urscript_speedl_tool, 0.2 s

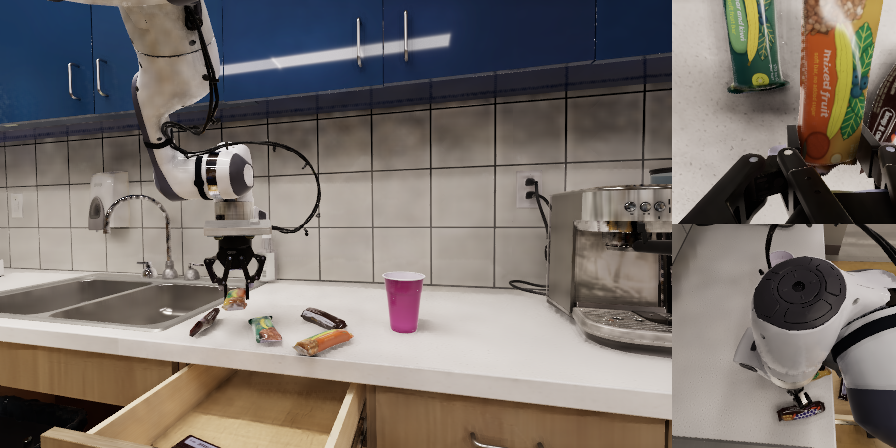R -234 189 758, 0 100 0, -95 0 -30, 43. Camera 444, 0 3 100, 100 1 0

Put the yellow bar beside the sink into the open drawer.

speedl(in_tool([0.000, 0.000, 0.000, 0.00, 0.00, 0.00]), a=5)
rq_move(246)
